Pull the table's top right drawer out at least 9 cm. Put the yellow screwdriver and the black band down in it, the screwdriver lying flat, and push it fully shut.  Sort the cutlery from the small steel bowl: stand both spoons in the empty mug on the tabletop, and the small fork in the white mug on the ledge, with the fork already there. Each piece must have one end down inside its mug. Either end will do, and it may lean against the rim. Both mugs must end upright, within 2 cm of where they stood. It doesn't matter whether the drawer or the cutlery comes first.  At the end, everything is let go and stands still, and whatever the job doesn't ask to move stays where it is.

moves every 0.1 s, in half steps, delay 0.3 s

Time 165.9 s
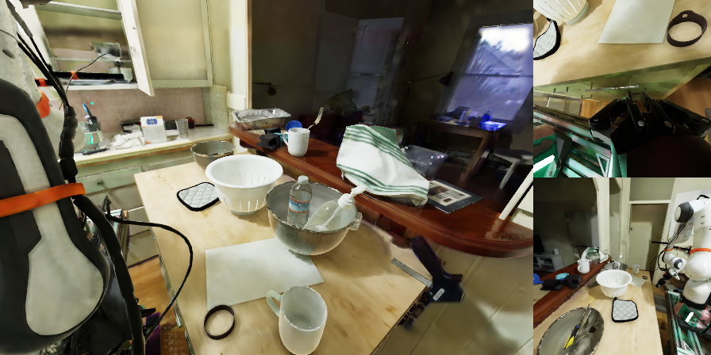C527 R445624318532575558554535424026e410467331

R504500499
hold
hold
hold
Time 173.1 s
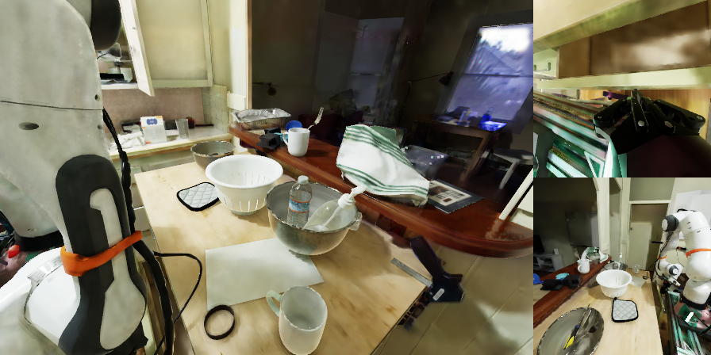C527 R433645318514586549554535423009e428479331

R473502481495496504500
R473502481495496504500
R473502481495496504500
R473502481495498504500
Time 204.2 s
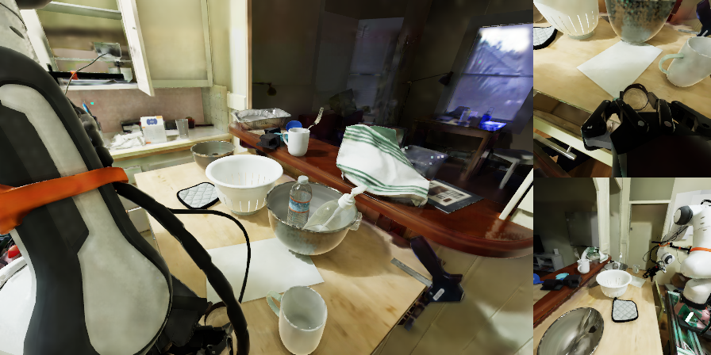C527 R484610313543564564582502443059e411470326

R352474508444530570490
R364506518451528565490
R380528521454526559490
R412540518466520543490
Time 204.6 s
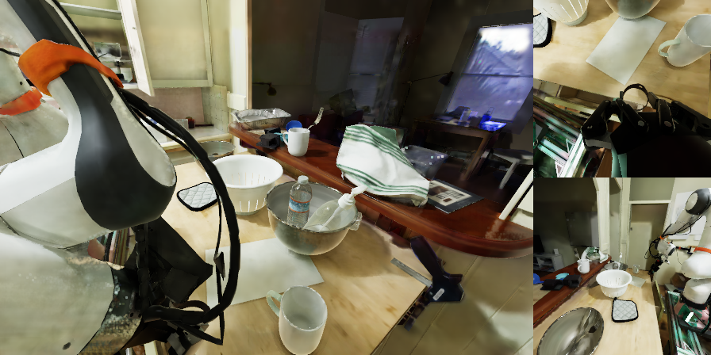C527 R471600308523587543573513433059e395460339

R437544513476514527490
R466532501485508513490
R485516489490504506490
R501506483491500502490
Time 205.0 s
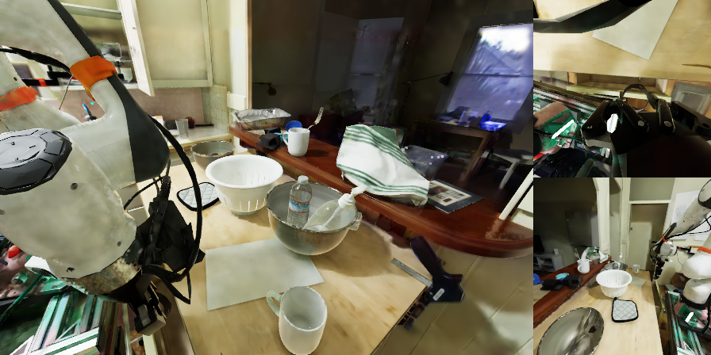C527 R452604313499597524560520422059e384457347

R507500481493500501490
R508500482494500500490
R508500482494500500490
R508500485
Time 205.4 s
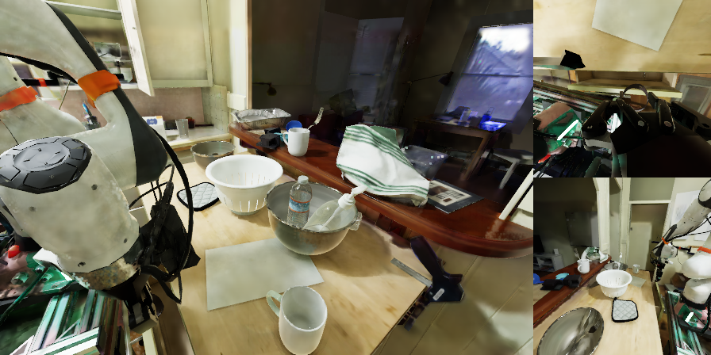C527 R448607314495598521557520420059e384457347

R506500489
R505500493
R505502496
R503502497
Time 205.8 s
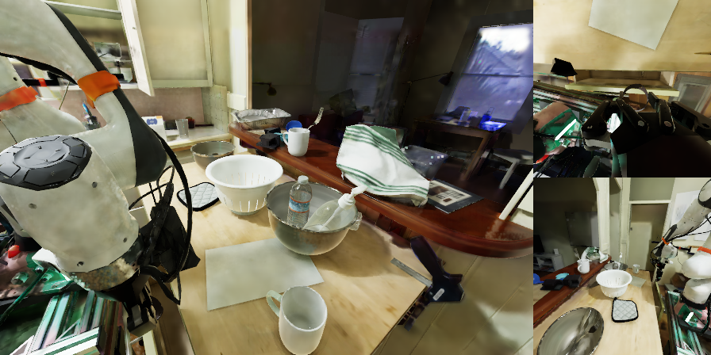C527 R449607313496598519557518420059e384457347

hold
hold
hold
hold
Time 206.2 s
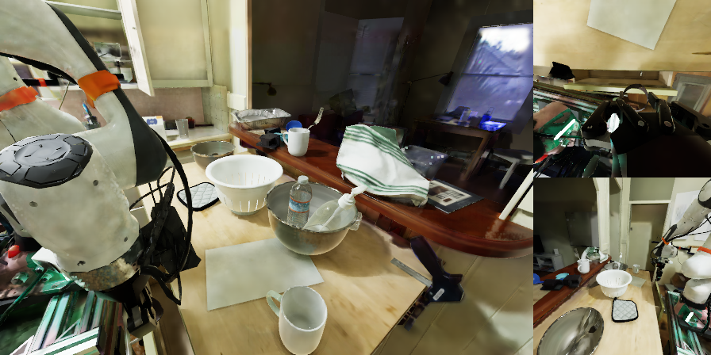C527 R449606312496598519557518420059e384457347

hold
hold
hold
hold
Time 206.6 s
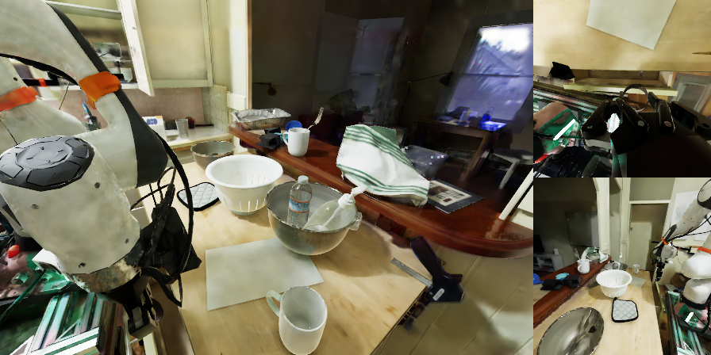C527 R449607312495598519557518420059e385457347

R500516506502500496490
R499534508505500493490
R500564516509502486490
R498588525514502482490
R502594530512502484490
R506590532509500486490
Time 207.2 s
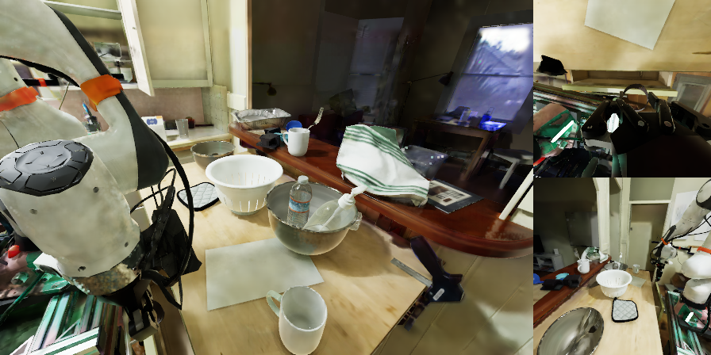C527 R450609312497598519557518419059e388458346

R514580531506500489490
R525570531506500489490
R525566526505500490490
R524564521505500490490
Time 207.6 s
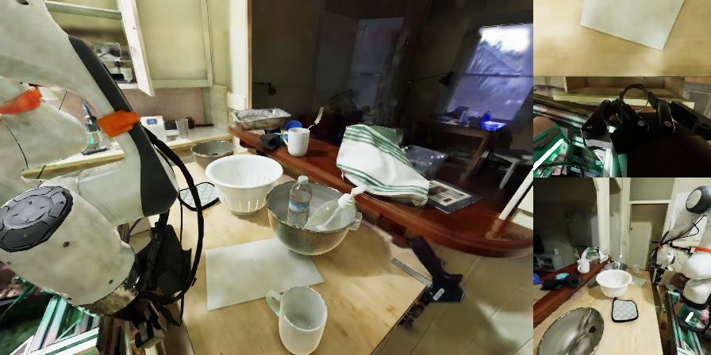C527 R450621316506596526556519419059e399461341

R516566515503500492490
R511566512503500492490
R505566506
R503564503499498498490
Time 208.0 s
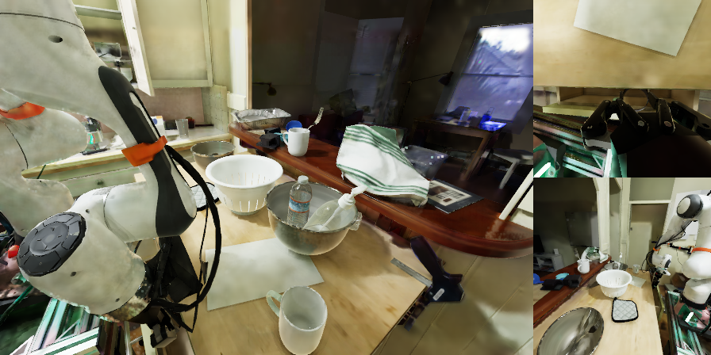C527 R453630321510595530556519420059e410466337

R501562502494498502490
R498558501491498505490
R497550503491498508490
R494544500491498508490
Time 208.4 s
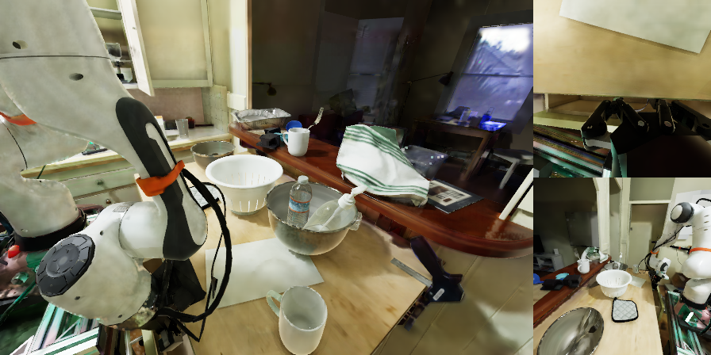C527 R454639324512594531557519420059e418472332

R493534498492498507490
R495526497491500505490
R495516497493500504490
R497508497494500502490
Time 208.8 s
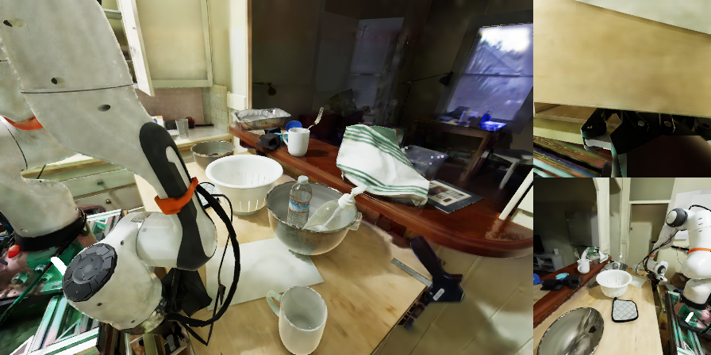C527 R454646324508595529557520421059e425477330

R497502497
R496500495
R496500495
R493500495
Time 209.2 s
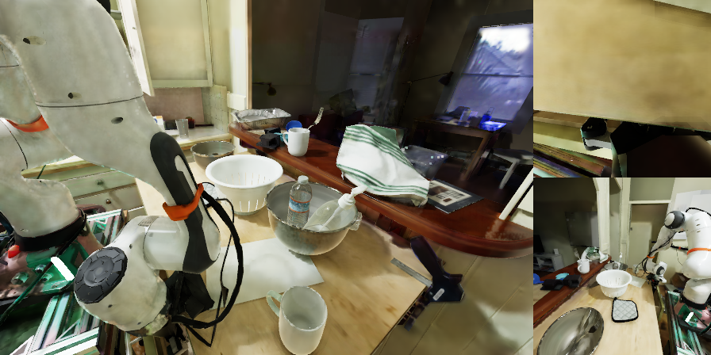C527 R454649325506596528558520421059e427480329

R495500497
R493500498
R493500498
R495498497
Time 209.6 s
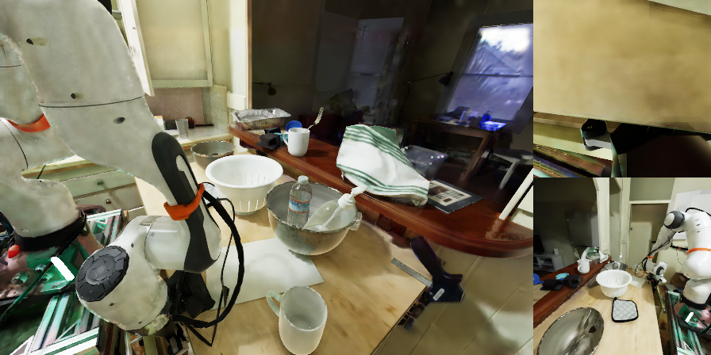C527 R454649324506596527558519420059e427480330

R496498498
R496498498
hold
hold
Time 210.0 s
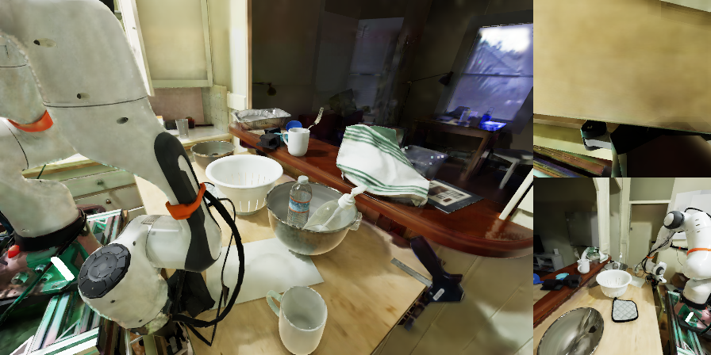C527 R454649324506596526557518420059e428480330

hold
hold
hold
hold
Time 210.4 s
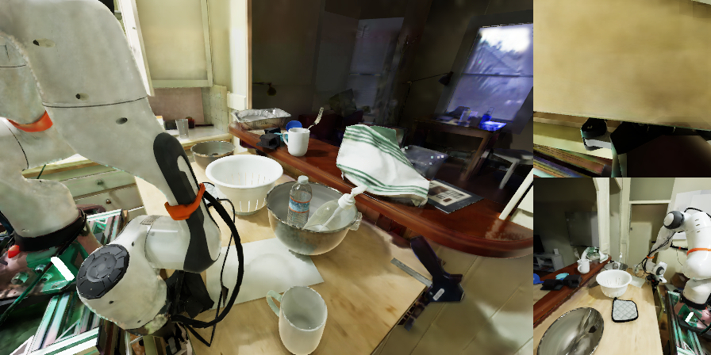C527 R453649324506596526557518420059e428480330

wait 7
R501496502502500499517
R501496502502500499517
R501496502502502499517
R501496502502502499512
hold
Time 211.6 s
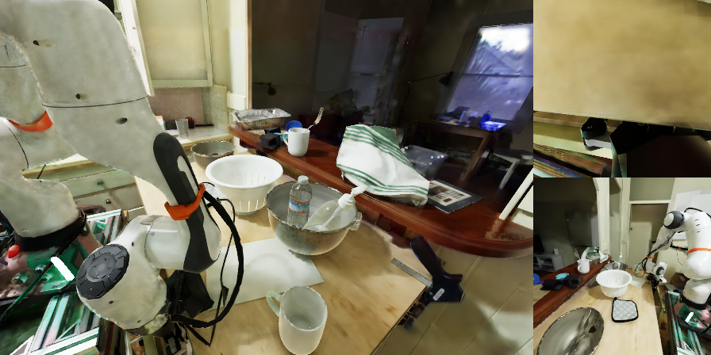C527 R453649324506596526557518420062e428480330

hold
hold
hold
hold
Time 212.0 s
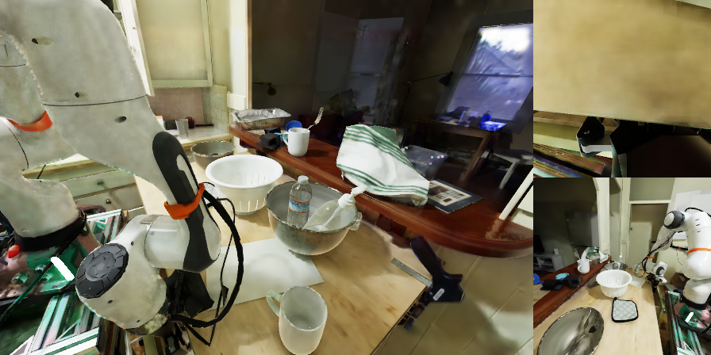C527 R453648324506596526557518420076e428479330

R499482496500500500460
R498464491500500500460
R494430481500500500460
R492402475498500501460
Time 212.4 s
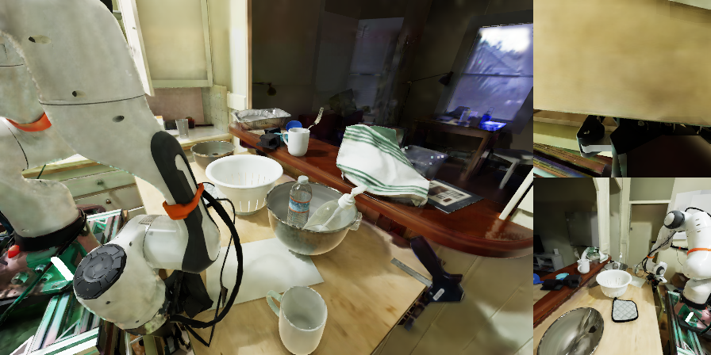C527 R453648324507596527557518420076e427479331

R489376472498500501460
R489358475498500501460
R478362463503502500463
R471372449507504499473
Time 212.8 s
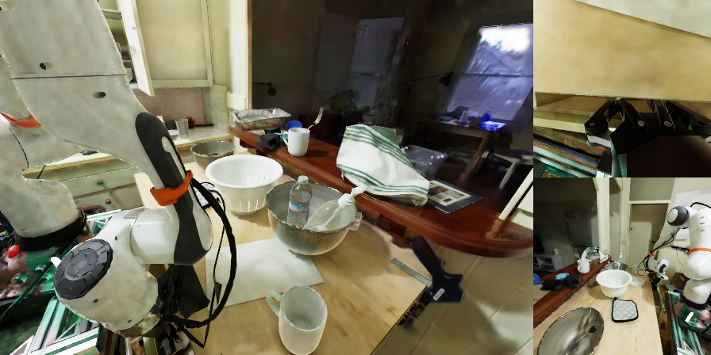C527 R453640320507596527558518420042e420473333

R457410424511506498482
R450446403517506498491
R450510410517506498500
R458560422516504497500
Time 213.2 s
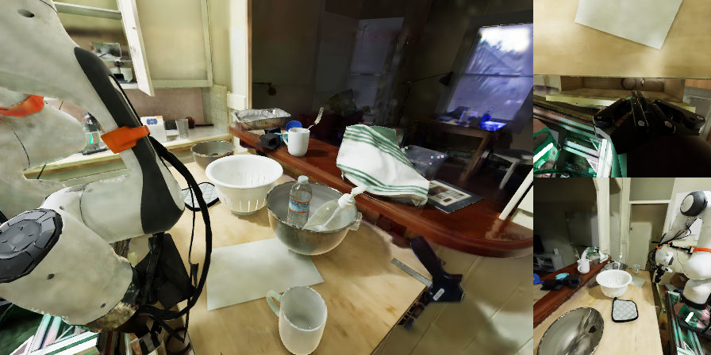C527 R451621313508595530558520421005e402462338

R473608452511500498500
R485640476508500501500
R495656491507498502500
R500660497505498503500
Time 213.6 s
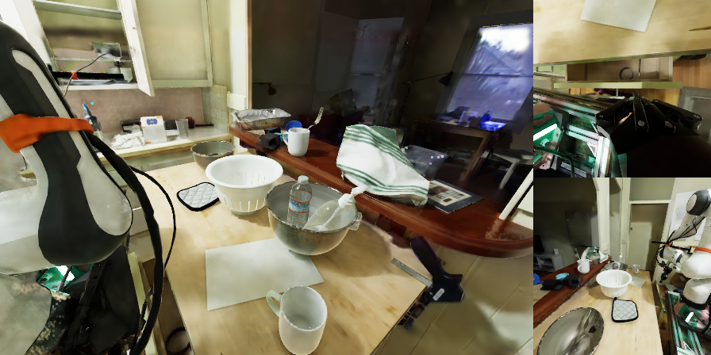C527 R443618302515591537556523420000e397462335

R517626501503498503500
R532590506501498502500
R550556512503500495500
R561534518505504490500
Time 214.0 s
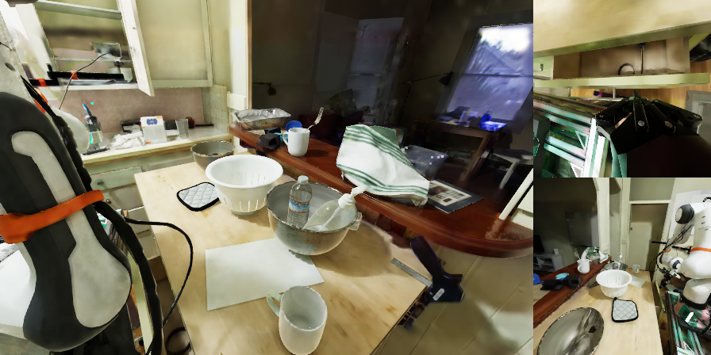C527 R441635304519588543556526421000e411470325

R572524527509506486500
R579520535514506482500
R584520541517506480500
R585520542518506479500
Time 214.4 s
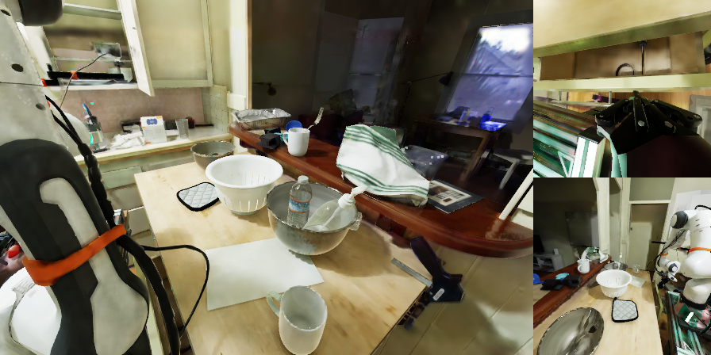C527 R446641307523587545556526421000e418476320

R581520541515506481500
R577520539515506484500
R570520534512504489500
R563520532509502492500
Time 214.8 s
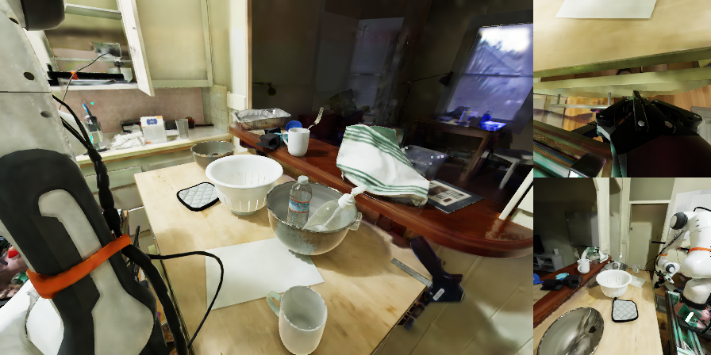C527 R456641314533580550556525421000e419478318

R555522526507502496500
R548522524
R538522519
R533522516
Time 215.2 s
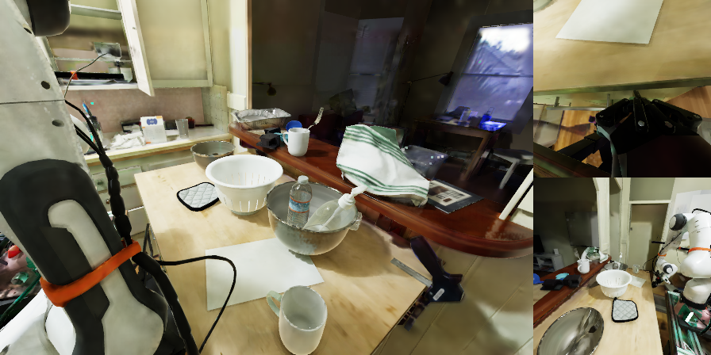C527 R464641319540575553556525421000e421480317

R528522513
R528522513
R528522513
R528522513
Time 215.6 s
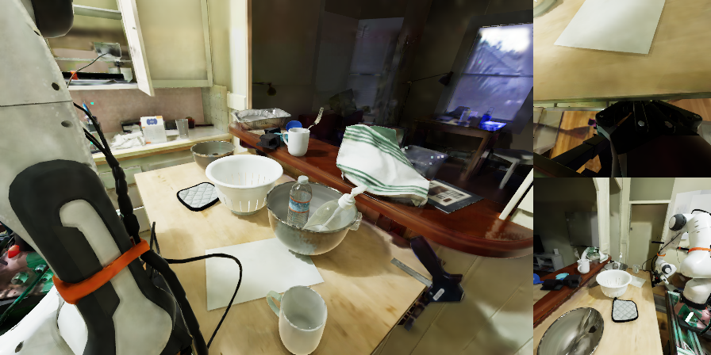C527 R467641320541574553557525421000e421481317

R528522513
R528522513
R528522513
R528522513
R514518504503500503515
R500512494503500503515
R479482470503500503513
R454452447
R438412427501498507500
R431380419499500511500
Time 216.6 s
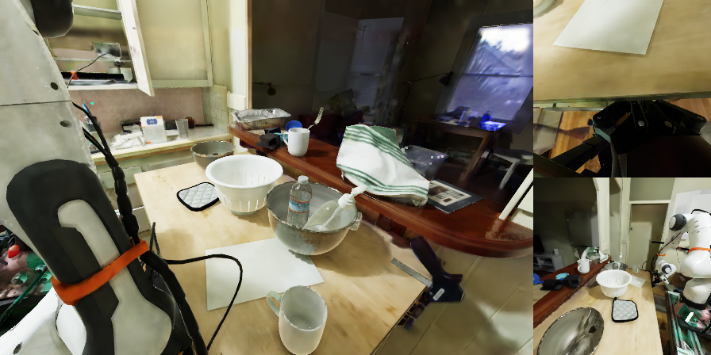C527 R467641319541574553556525421014e420480317

R447346437490496522500
R464324462481492533500
R479314513478486530500
R487312552477484523500
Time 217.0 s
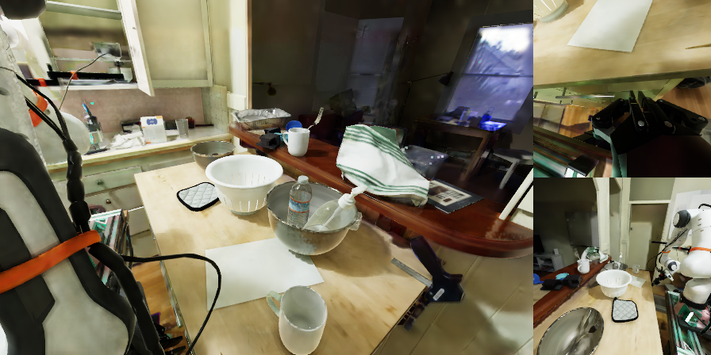C527 R461630308540575553558525422016e412473320

R481326594481482514500
R472342613482480510500
R465364632483480507500
R464380644481480506500
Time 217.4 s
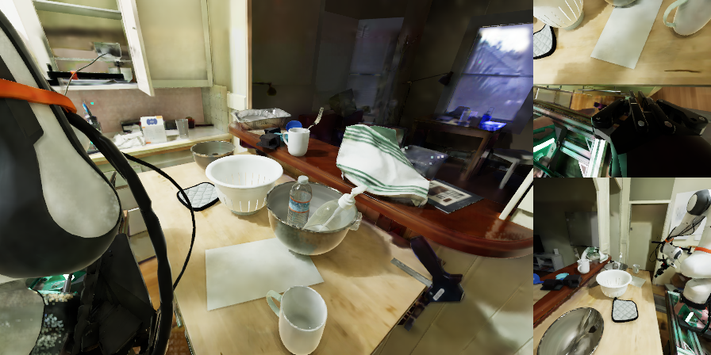C527 R459603307527583549562524425016e392460338

R463398655478480506500
R463410661477480504500
R463424663476480503500
R463434663476480500500
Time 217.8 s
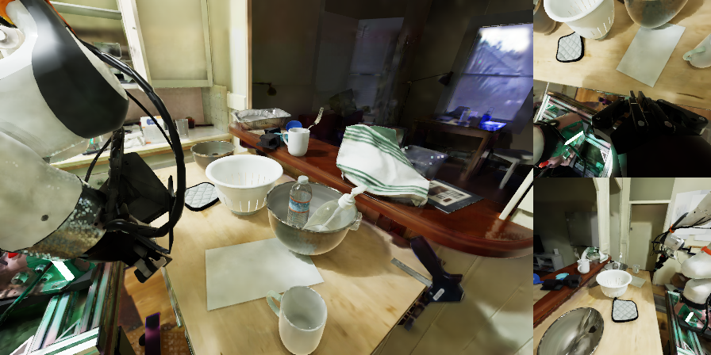C527 R456581327520585548571521433016e366458358

R464444665477482499500
R469450668479482497500
R473458673482482495500
R476462676483482496500e407566486
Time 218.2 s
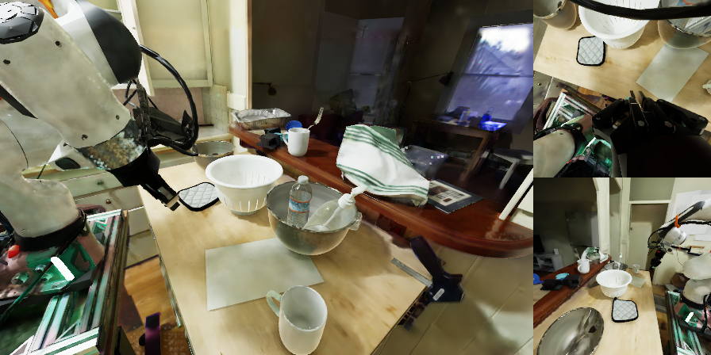C527 R452570353512589543580517442016e342466371

R476468678485482495500e435548477
R477472680485482495500
R479474689486482493500
R500500500500500500500
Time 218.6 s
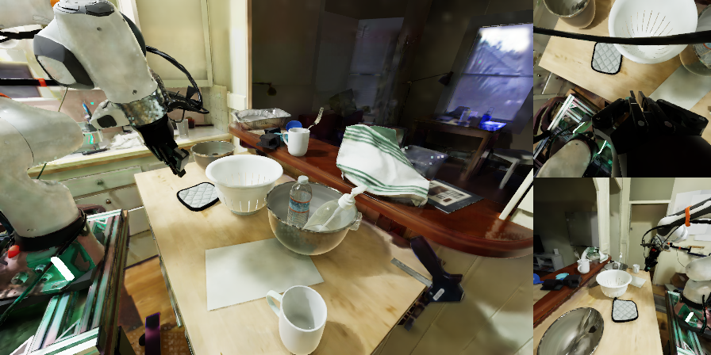C527 R447564380509593537587511452016e325477372

R500500500
R502498475
R504494480
R504492486
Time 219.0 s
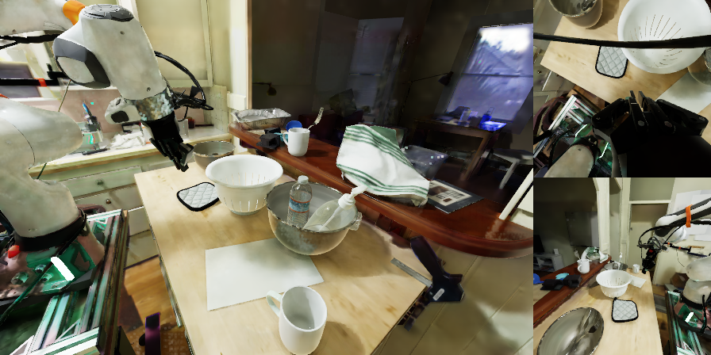C527 R446565386507593535589510455016e323478373

R503492492
R503492495
R505490496
R506490498500500500500e505494493
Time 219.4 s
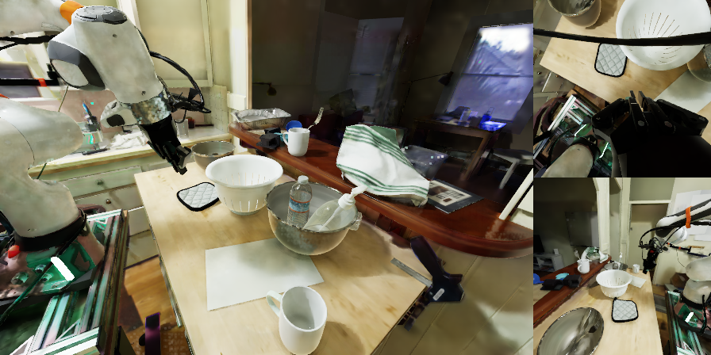C527 R446566384508593536588510454016e323479374

R507486508500498500500e507488481
R509482522501494502500e511478464
R509476540500490503500e521466442
R512472562502486506500e532454416
R515470583504486507500e548440394
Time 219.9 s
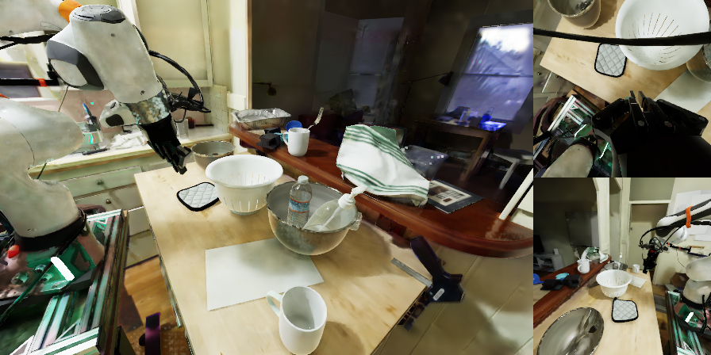C527 R446565383508593537588510454016e323478373

R518470599502486509500e567432380
R523474611502486509500e589426374
R526478618502486511500e614422381
R532486624501486513500e643420399
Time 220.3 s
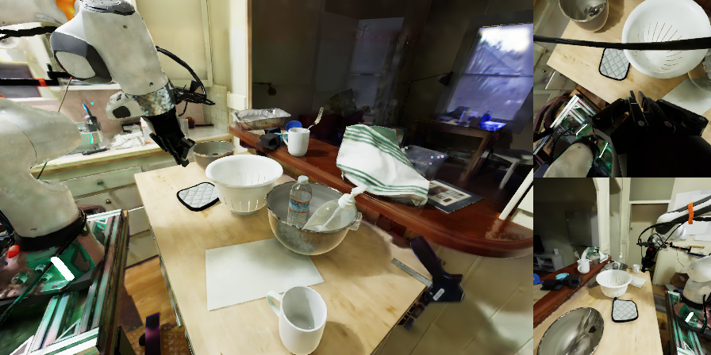C527 R446561390505592538591512460016e325475365

R534496630496488514500e667422420
R536510638493488514500e685426444
R536522647491490514500e696434471
R533534655488490511500e700444503
